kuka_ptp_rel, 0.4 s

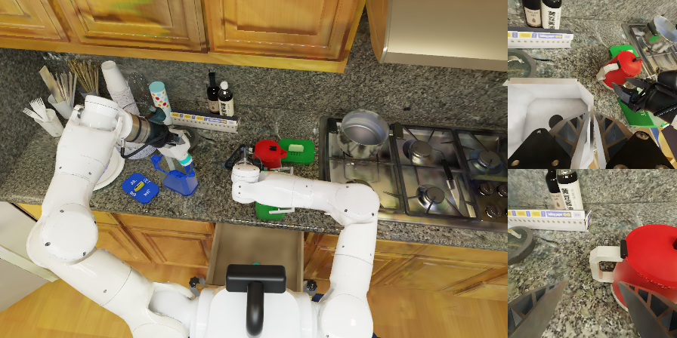R joints 9 -73 -7 -97 139 1 -73, 578 59 150, 76 8 -65, 3 -100 -9, 58. L joints -65 -49 74 -70 -114 56 -50, 533 254 301, 38 -51 -77, -42 -84 34, 3. Camera -104 6 1113, 55 1 -83, 3 -100 1

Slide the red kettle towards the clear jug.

R: PTP_REL {A1 0.29, A2 -6.58, A3 -3.43, A4 8.07, A5 1.29, A6 -1.23, A7 -0.76}
R: GRIP(58.3)
L: PTP_REL {A1 -3.23, A2 -3.72, A3 6.21, A4 -2.16, A5 2.46, A6 -4.46, A7 1.08}
L: GRIP(0.0)
